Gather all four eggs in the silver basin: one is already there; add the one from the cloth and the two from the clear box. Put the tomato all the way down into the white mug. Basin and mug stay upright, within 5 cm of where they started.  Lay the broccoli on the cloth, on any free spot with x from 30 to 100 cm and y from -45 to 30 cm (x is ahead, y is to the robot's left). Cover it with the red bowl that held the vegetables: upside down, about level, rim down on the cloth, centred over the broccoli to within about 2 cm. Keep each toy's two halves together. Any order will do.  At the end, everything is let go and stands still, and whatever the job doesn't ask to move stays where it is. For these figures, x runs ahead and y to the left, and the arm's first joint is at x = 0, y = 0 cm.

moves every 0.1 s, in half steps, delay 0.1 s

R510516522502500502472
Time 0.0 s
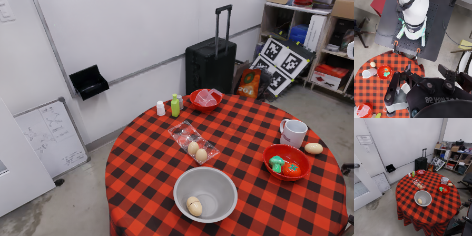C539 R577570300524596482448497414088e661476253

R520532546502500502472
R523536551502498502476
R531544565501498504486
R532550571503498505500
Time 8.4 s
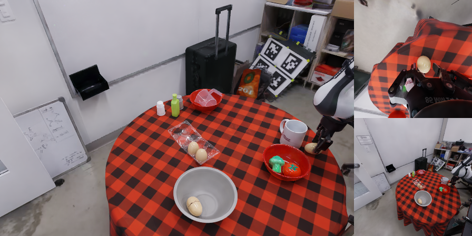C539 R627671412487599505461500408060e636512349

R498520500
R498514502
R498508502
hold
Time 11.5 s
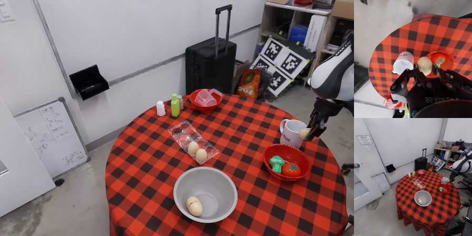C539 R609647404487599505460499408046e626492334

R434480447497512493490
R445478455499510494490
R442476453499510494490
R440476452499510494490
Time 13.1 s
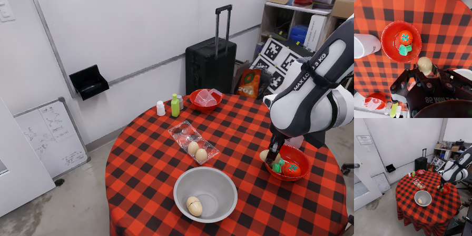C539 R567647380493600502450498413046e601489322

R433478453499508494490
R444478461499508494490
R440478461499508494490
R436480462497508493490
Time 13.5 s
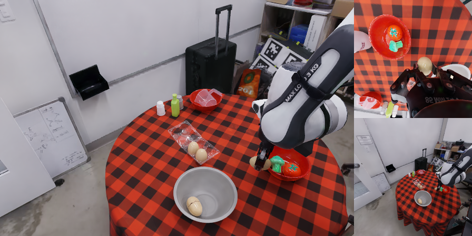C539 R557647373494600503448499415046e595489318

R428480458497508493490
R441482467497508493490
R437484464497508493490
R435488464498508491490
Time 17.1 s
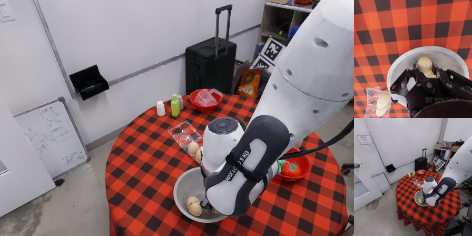C539 R520672352499600500439500421046e568513311

R502500498498500498514
R502500498498500498510
R500500500498500498510
hold
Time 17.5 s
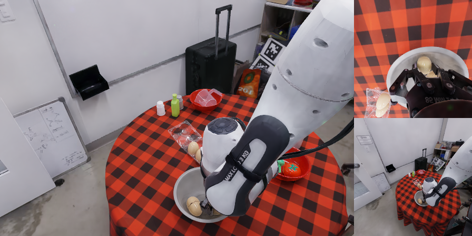C539 R520672352500600500439500421054e568513311

hold
hold
hold
hold
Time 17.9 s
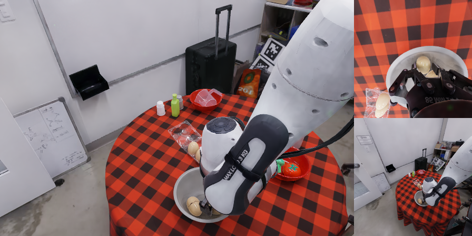C539 R520672351500600499439500421055e568513311

hold
hold
hold
R506470499
R511440496
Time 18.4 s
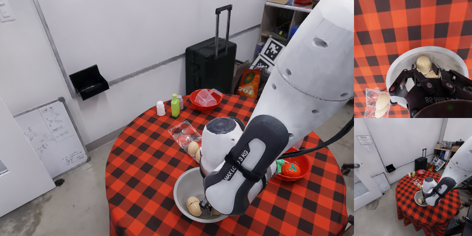C539 R520672352500600499439500421055e568512311

R506404513
R503372529500498500500
R499382549
R499404563
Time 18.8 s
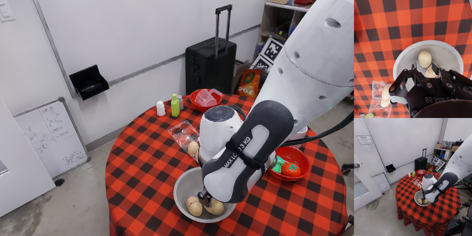C539 R518661357501600500439501421055e571507310

R497436571500496500500
R491462580498494502500
R486476585498492502500
R479482590498492502500
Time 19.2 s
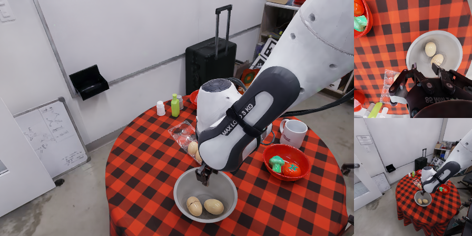C539 R518653367501600500439501421055e575504312

R475486593500492502500
R470490594500492502500
R471494592500490500500
R470494594500490500500
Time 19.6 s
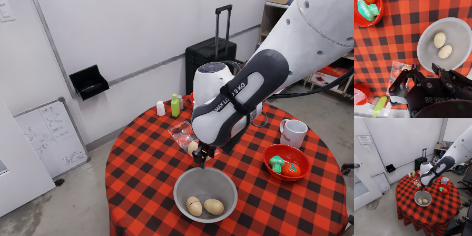C539 R516649381501600500440501420055e576506317

R470494596500490502500
R468492596498492502500
R469494594498492502500
R470494586500492502500
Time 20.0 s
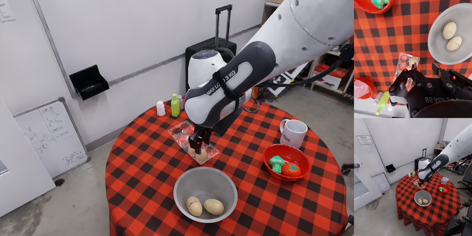C539 R513647395501600500441501419055e576512322

R471498572500492502500
R473502558500492502500
R476504544500492502500
R477504536500492502500
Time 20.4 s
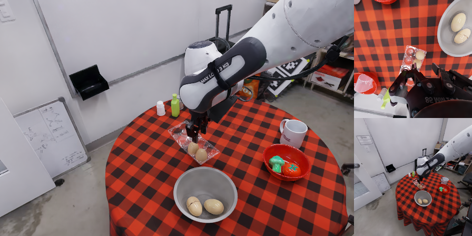C539 R512645405501600500441501419055e576518327

R480502531500492502500
R481502525500492502500
R483500523500492502500
R486500522498492502500
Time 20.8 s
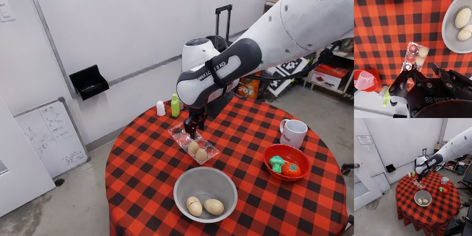C539 R510645410501600501442501418055e576522329

R486500522497492504500
R487500518499494504500
R488502512499494504500
R487504504499494504500
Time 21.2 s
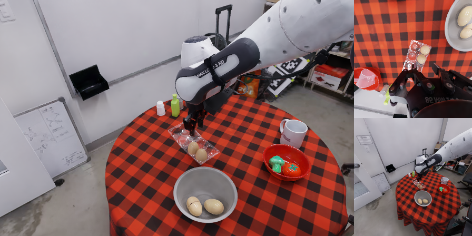C539 R510645413502600501443501418055e576524330

R488504500497494504500
R488504498498494502500
R488502498498494502500
R490502498497494504500
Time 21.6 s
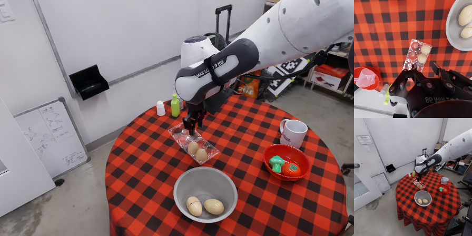C539 R509645414502600500443501418055e576525330

R491502496
R492502497
R495500495
R496500497
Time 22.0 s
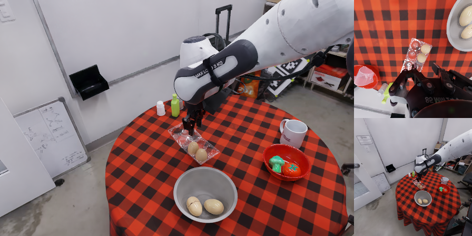C539 R509645414501600500446501416055e576526331

hold
hold
hold
hold
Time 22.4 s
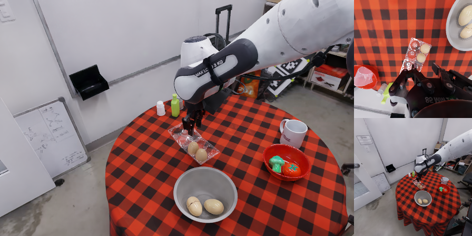C539 R508645414500600499445500416055e576527331

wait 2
R496528501
R489558502
R489564504
R489578506
R490576508
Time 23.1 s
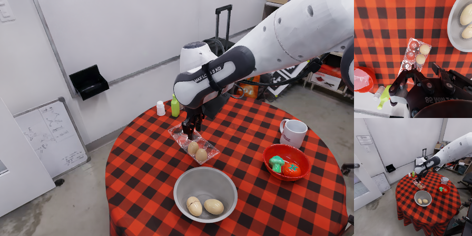C539 R508651412501600498446499416055e576530332

R488570512
R488560512506502503500
R487542514506502503500
R490534512506504503500
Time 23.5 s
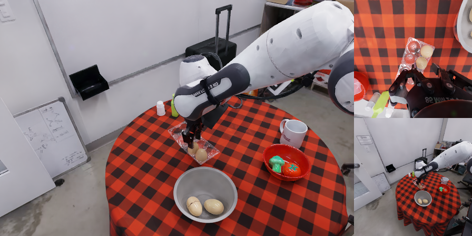C539 R508661412501600498446499416055e575538333

R490528510506504503500
R492524511504504503500
R492524509
R494524509
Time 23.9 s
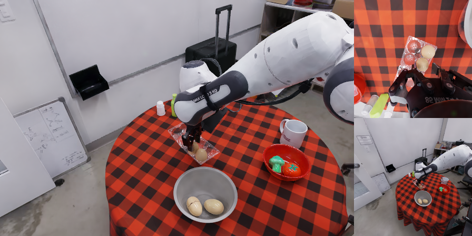C539 R507665412501600498446499416055e575542333

R495524507
R495526507
R493520507
R492514509506502501500
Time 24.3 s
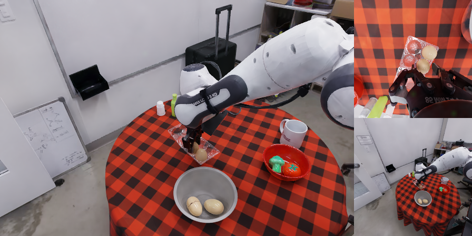C539 R508667412501600497446498416055e575544334

R492508509506504501500
R492504509506504501500
R493504507506504501500
R495504507506504501500
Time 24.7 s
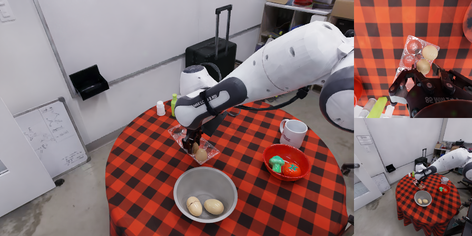C539 R507668412501600498446499416055e575545334

R495504505
R498504502
hold
hold
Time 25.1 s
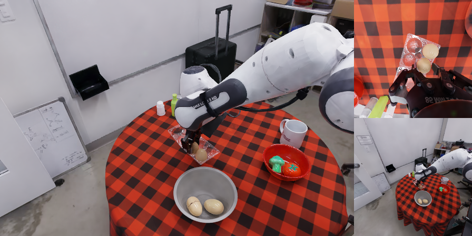C539 R506669413500600499444499417055e575546334

hold
R506498503
R506498503
R506498503
R506498503
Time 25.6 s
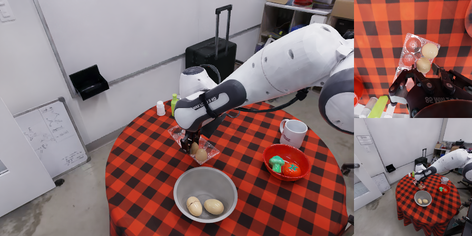C539 R506669413500600500444500417055e575546333

R506498503
hold
hold
hold
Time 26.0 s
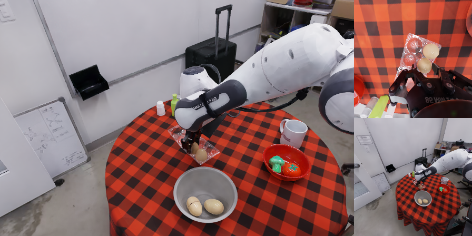C539 R507669413500600500444500417055e575546333

hold
hold
R500498498498500500460
R500498498498500500460
R500498498498500500460
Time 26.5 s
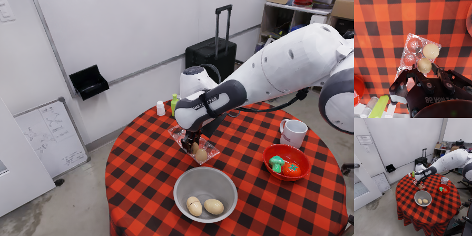C539 R507669413500600500445500417049e575546333

R500498498498500500460
R500498498498500500460
R500498498498500500460
hold
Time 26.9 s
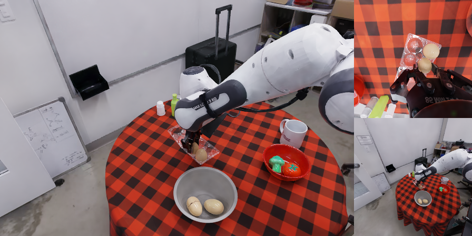C539 R507669413500600500445500417047e575546333

hold
hold
hold
R503472496
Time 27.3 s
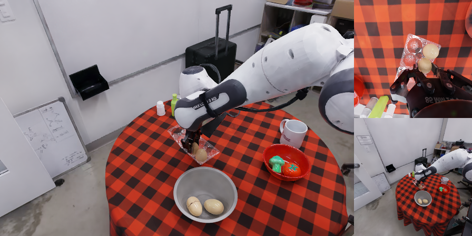C539 R507669413501600500445500417047e575545333

R508442491
R508400491
R512366488
R515358454498508500490
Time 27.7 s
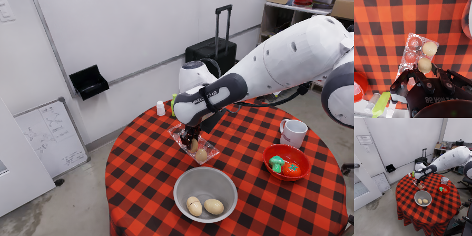C539 R506662414499600500444500417047e575541333

R518366422498516498490
R522410392498526498490
R524450372497532495490
R522480372498534498490
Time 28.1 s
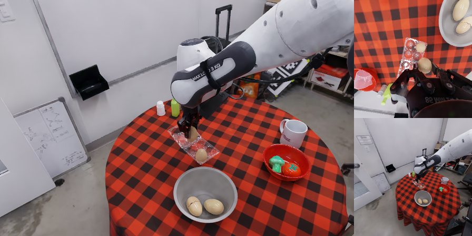C539 R505645408500600500438500422047e575525328

R523496376500534500490
R524498382502536502490
R523494386502536502490
R523490388502536502490
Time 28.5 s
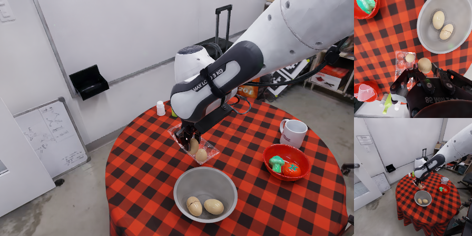C539 R505645392502600499426501433047e573514320

R521488388501536504490
R520488390501534504490
R520514404501530504490
R519538420503526505490
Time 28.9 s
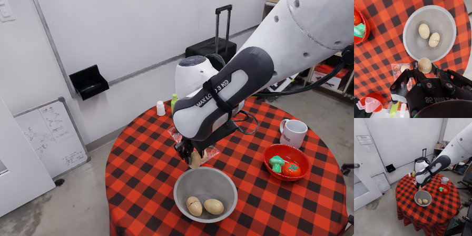C539 R506645376502600499416501446047e572508313

R517554438503520505490
R515568462503514505490
R507572483503508505490
R501570496501506504490
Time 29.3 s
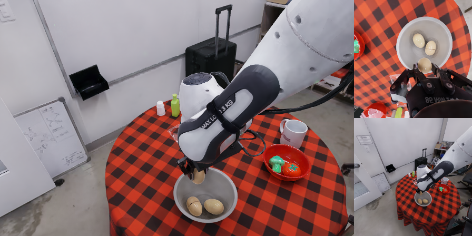C539 R508652367502600499412502453047e571507309

R496566499501504504490
R490554500501504506490
R483546503501502506490
R481538503501502506490
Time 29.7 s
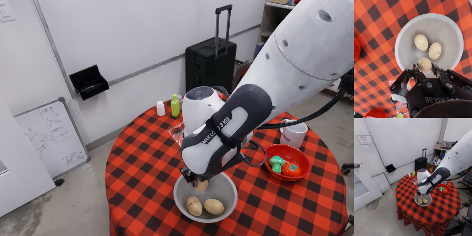C539 R511660367503600499411503454047e568512310

R481534503501502506490
R481530503501502508490
R483530503501504508490
R485530503501504508490
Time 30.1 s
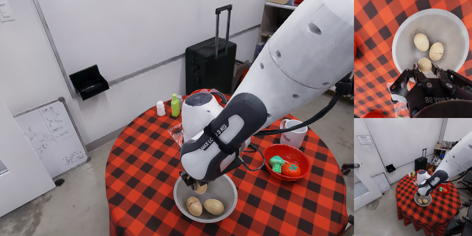C539 R510664367503600500411503454047e567515311

R485528503501504506490
R485522503501502506490
R484518501501502506490
R484512501501502508490
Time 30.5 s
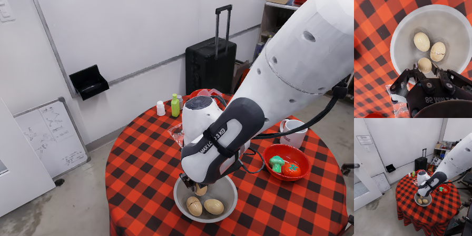C539 R510666367503600500411503455047e567517311

R486510501501502508490
R486510501499502506490
R487510502499502506490
R490510500
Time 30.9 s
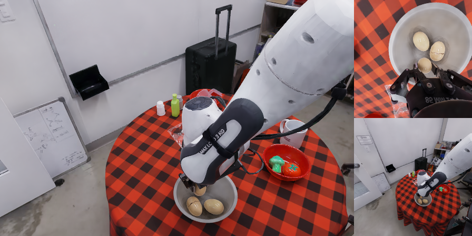C539 R509667367502600500411502455047e566517312

R494508501
R496504501
hold
hold
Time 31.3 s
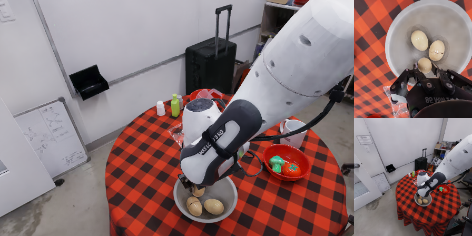C539 R508668367501600500410500456047e566518313

hold
hold
hold
hold
